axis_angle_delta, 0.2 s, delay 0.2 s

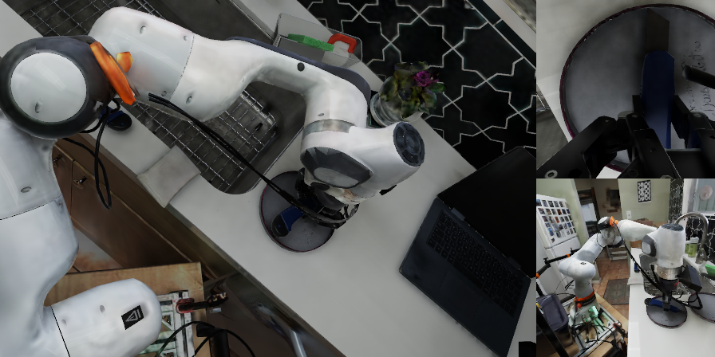R 458 214 32, 0 -1 -100, 45 -90 0, 30. Camera 1 0 856, 40 29 -87, 92 -12 38

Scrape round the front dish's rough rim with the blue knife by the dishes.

position: 0.0 0.0 0.0; rotation: 0.02 0.02 1.00 21.7; gripper: 0.0
